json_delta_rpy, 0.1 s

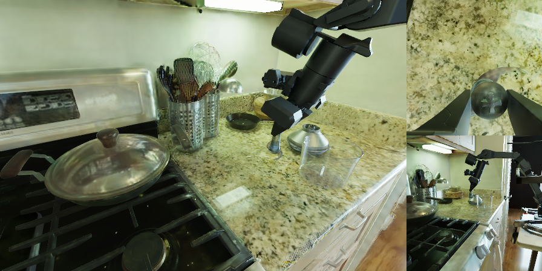R 468 163 172, 37 11 -92, 28 -96 0, 24. Camera 206 500 352, 79 -42 -44, -48 -88 -1

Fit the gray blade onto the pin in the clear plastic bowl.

{"arm": {"position": {"x": 0.3, "y": -1.6, "z": 0.4}, "grip": 0.21}}
